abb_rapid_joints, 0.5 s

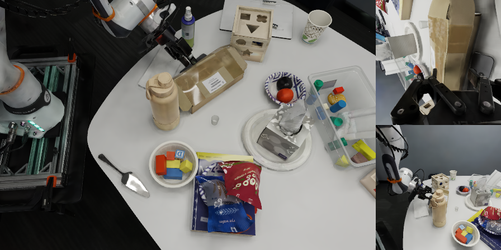R joints 14 27 20 -133 -97 122 72, 515 165 82, 63 -49 -60, -36 50 -79, 66. Camera 468 -476 909, 3 43 -90, 100 -6 0
MoveAbsJ [13.9,27.2,20.0,-133.2,-97.5,122.4,72.4], vmax, fine, tool0;
g_MoveTo 66.2;

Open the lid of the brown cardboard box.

MoveAbsJ [12.9,28.5,19.1,-132.5,-101.0,124.3,74.6], vmax, fine, tool0;
